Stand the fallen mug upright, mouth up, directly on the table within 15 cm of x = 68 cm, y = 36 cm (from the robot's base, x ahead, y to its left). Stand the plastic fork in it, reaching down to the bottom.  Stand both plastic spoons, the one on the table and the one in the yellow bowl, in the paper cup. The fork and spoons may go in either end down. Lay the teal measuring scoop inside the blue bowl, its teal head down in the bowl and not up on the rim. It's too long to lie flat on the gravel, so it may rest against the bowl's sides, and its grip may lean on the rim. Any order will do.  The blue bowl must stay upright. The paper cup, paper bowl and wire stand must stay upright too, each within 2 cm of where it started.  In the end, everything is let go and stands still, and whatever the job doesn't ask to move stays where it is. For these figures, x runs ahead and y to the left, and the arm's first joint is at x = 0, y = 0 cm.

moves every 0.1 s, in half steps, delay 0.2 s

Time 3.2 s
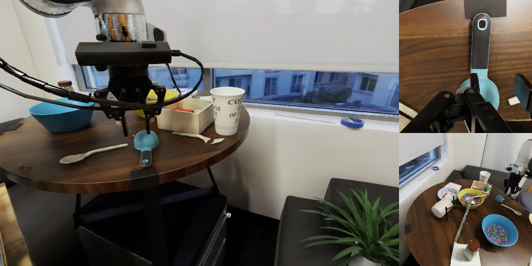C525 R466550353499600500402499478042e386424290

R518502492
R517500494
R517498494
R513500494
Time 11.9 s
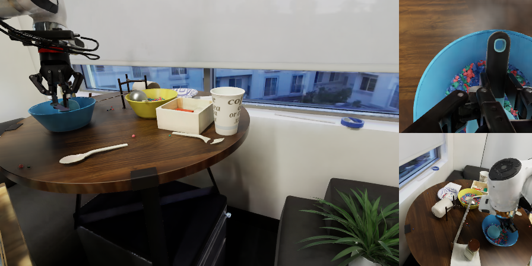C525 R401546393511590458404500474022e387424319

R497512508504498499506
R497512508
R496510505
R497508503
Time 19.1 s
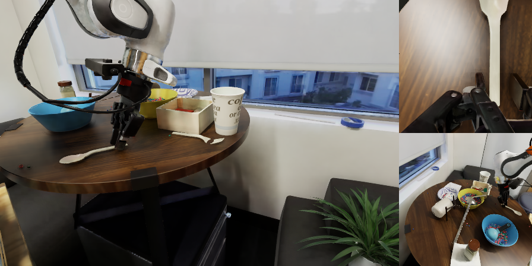C525 R449561361465590473439500579027e403426318

R496500501500500500486
R496500501500500500490
R497490501500500500490
R500480500501500498490
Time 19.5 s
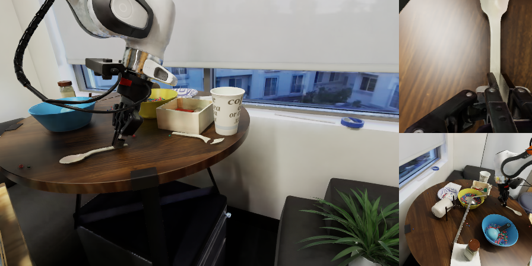C525 R449561361465590473439500579009e402426318

R515456505505500493490
R530430511509502488490
R555402518518502475490
R573384520524504464490
R558408510517502470490
R533436497510502478490
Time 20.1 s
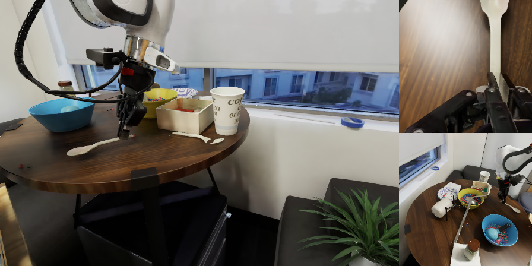C525 R454554365470593479440499580009e399425314

R512470490502500488490
R503492486498500493490
R503500486496500494490
R503498486495500496490
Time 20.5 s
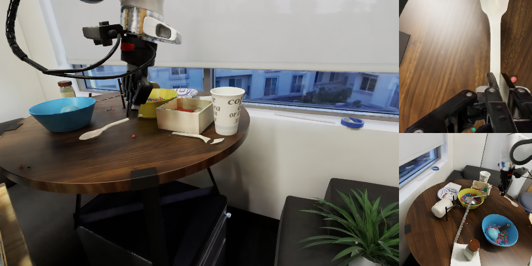C525 R459545367479597486441498580009e393423308

R503496491
R502494494
R499494497
R498494499
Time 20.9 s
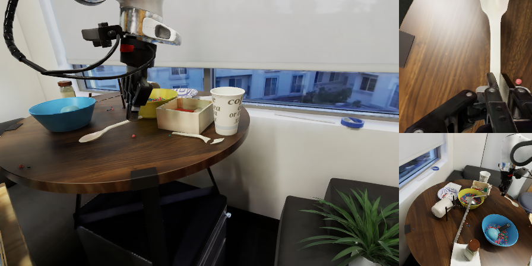C525 R460545365480597485440501580009e393423308

R496496499
R496498501
R496500501
hold
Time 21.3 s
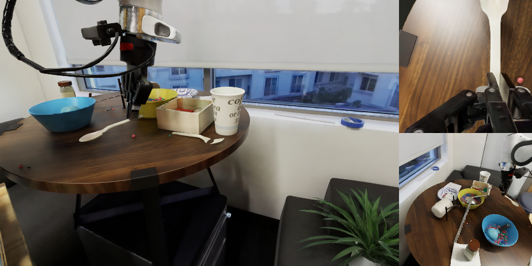C525 R460545365481597485441501581009e392423307

hold
hold
hold
hold
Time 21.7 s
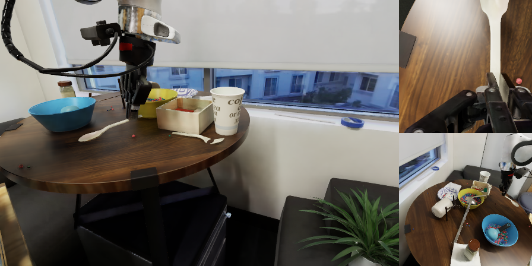C525 R460545365481597485441501580009e392423307

R519484505501500496490
R538466512505500493490
R566444522513502481490
R588426532522504470490
R602416537528504459490
R606414536532504454490
R605414532532504454490
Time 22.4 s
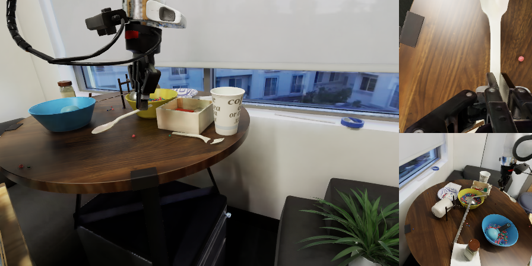C525 R468538368490599491442502581009e391423305

R606416530532506454490
R605422527532506454490
R605424527530506451490
R603428527530504451490
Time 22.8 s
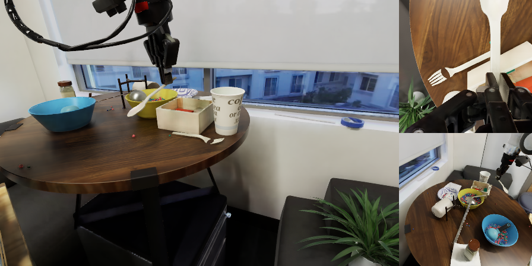C525 R483524374513599507444502583009e386423300

R603428527530504451490
R605430527530504453490
R607430526530506453490
R604438525528506457490
